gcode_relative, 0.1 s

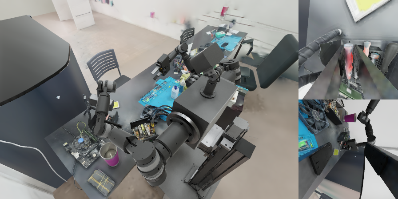R 435 -125 245, -2 95 -31, 0 31 95, 59. L 582 285 61, 23 7 -97, -82 -53 -23, 15. Camera -127 517 905, 47 -49 -73, -72 -69 0

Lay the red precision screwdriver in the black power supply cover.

T1 G91 G1 X0.0 Y0.0 Z0.0 A0.0 B0.0 C0.0 S60.1
T2 G91 G1 X1.1 Y0.4 Z-7.2 A0.0 B0.0 C0.0 S0.0
